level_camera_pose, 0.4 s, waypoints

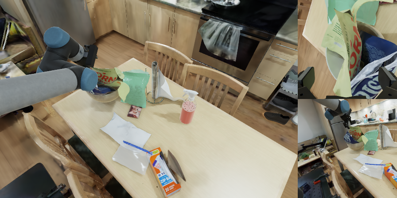R -280 560 720, 16 84 52, -19 54 -82, 85. Camera 917, 0 75 66, 100 0 0
R430640430516584552481554418085

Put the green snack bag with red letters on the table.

R431644432516585551482553417044
